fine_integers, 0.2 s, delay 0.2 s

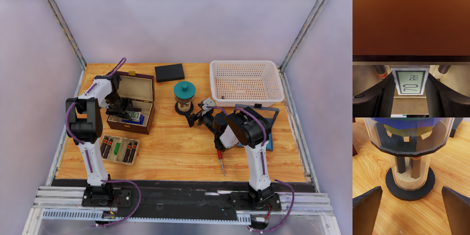R 416 -54 57, 77 64 -3, 64 -77 0, 84. L 386 255 46, -2 -10 -99, 99 -15 0, 40. Camera -167 0 976, 50 3 -86, 2 -100 -2
41644,-5358,5665,-18458,-6645,-17940,8430,38568,25485,4630,23305,19992,-1223,3992

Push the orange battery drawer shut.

41648,-5356,5685,-18471,-6647,-17928,8479,38512,25835,3677,23387,20100,-1046,0
